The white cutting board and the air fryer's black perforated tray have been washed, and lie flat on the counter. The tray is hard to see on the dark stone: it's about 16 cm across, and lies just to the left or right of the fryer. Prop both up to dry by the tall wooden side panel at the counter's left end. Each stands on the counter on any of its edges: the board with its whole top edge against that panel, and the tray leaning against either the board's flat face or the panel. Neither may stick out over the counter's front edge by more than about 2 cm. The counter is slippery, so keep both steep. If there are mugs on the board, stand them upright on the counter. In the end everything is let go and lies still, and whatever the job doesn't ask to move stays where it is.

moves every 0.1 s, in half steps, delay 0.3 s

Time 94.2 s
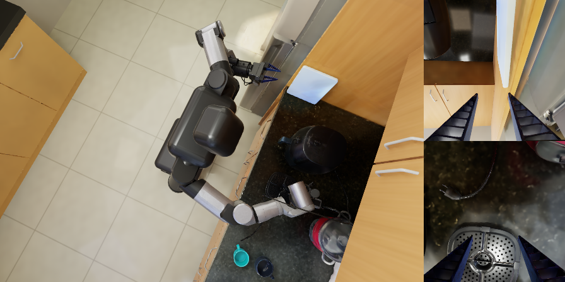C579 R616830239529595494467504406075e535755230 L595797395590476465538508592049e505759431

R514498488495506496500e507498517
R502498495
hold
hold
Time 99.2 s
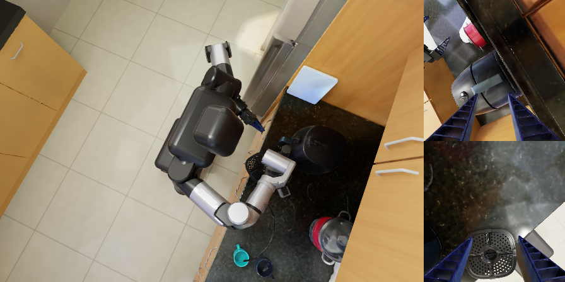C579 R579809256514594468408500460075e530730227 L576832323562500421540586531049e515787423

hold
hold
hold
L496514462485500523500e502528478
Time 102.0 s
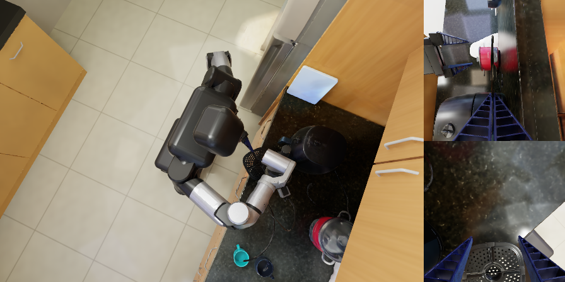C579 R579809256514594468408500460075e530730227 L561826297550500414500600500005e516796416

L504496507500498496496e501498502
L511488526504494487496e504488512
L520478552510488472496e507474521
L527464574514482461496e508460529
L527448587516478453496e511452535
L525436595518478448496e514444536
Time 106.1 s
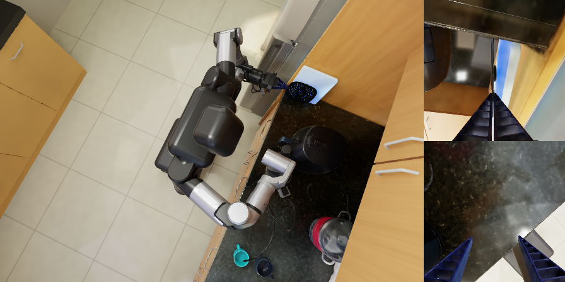C579 R579809256514594468408500460075e530730227 L614820387591495459541521589005e527768430

L501506502
L500506500
L500508500
L500508500
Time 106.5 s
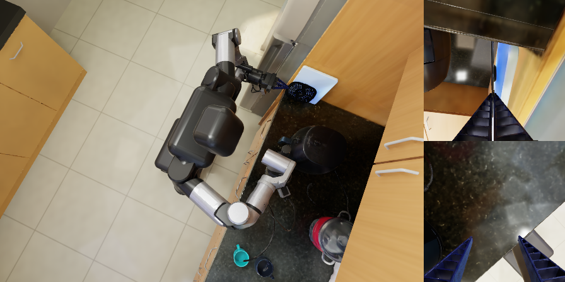C579 R579809256514594468408500460075e530730227 L615821388591494459541521589005e525769430

L500500500
hold
hold
hold
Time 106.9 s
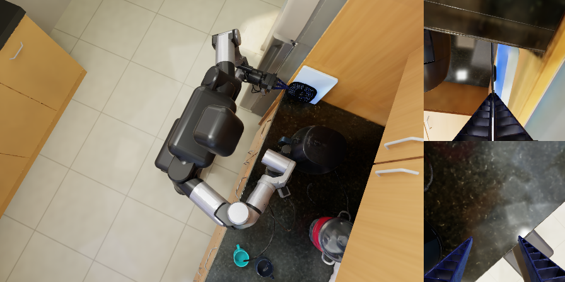C579 R579809256514594468408500460075e530730227 L615821387591494459541521589005e525770430

L500502500499500498514
L500502500499500498508
L500502500500500500505
hold
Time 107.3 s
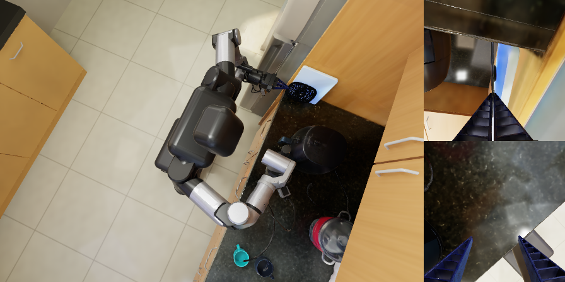C579 R579809256514594468408500460075e530730227 L615821387591494459541521589006e525770430

hold
hold
hold
L487488509
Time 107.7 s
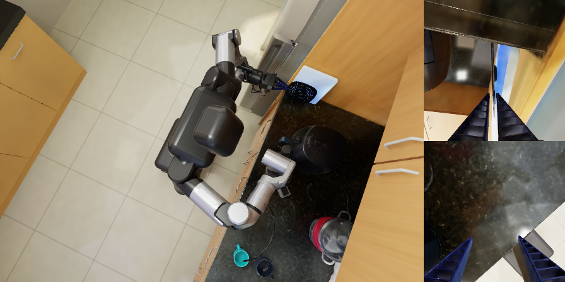C579 R579809256514594468408500460075e530730227 L615821387591494459541521589013e525770430

L472476519
L458466524
L451460523
L471476513
L490492503e483494502
Le484504499
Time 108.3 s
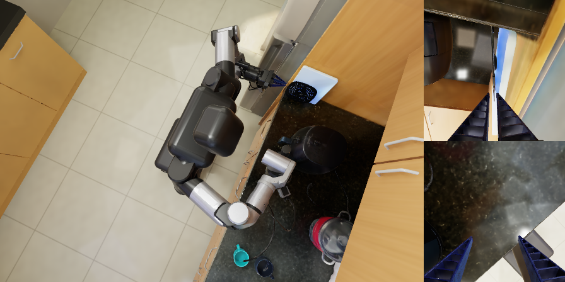C579 R579809256514594468408500460075e530730227 L609816391591494459541521589013e523764431

hold
hold
hold
L473478500500500500537
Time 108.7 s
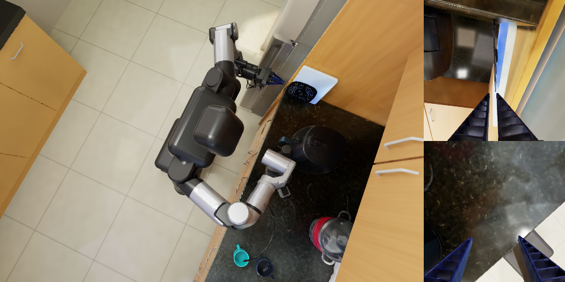C579 R579809256514594468408500460075e530730227 L606814392591494459541521589013e521760432

L449456502500500500537
L462470501500500500524
L489492501500500500506e482492500
Le484502499
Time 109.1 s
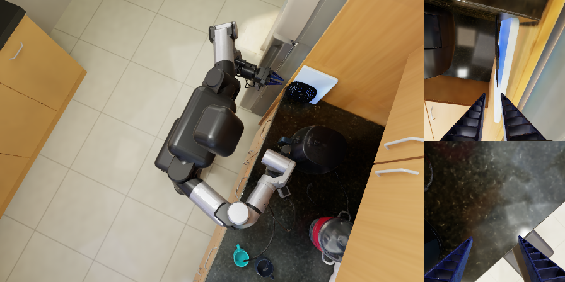C579 R579809256514594468408500460075e530730227 L602811392591494459541521589035e520758432

hold
hold
hold
hold
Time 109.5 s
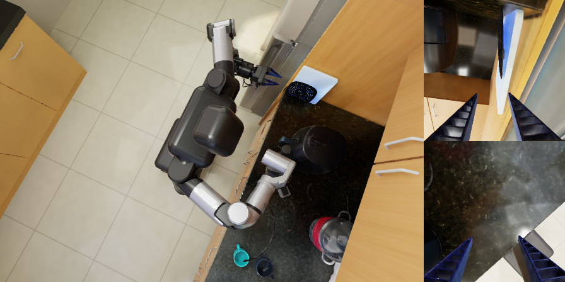C579 R579809256514594468408500460075e530730227 L600809392591493459541521589050e518755433

hold
hold
hold
hold
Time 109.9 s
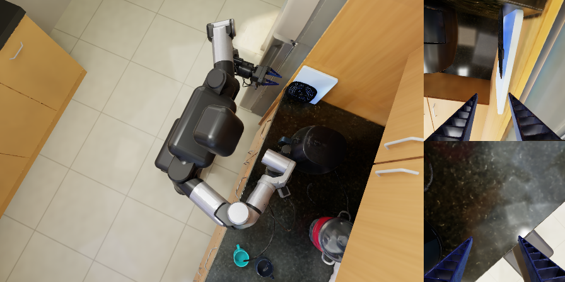C579 R579809256514594468408500460075e530730227 L600809392591493459541521589050e518755433

hold
hold
hold
hold
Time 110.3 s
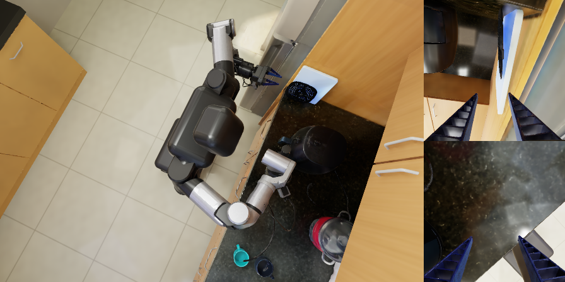C579 R579809256514594468408500460075e530730227 L600809392591493459541521589050e518755433

hold
hold
hold
hold
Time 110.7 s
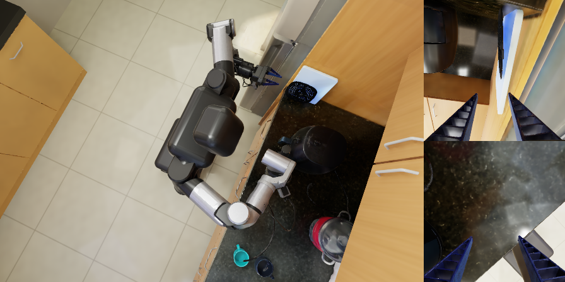C579 R579809256514594468408500460075e530730227 L600809392591493459541521589050e518755433

done
